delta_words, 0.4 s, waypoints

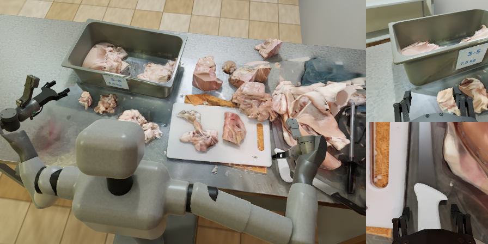R 434 1193 513, -2 96 27, 100 0 7, 72. L -540 1061 792, 48 27 83, 87 0 -50, 72. Camera 1218, 0 87 50, 100 0 0

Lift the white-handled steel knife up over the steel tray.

R right 1 down 11 near 1 tipaway 0 close 41
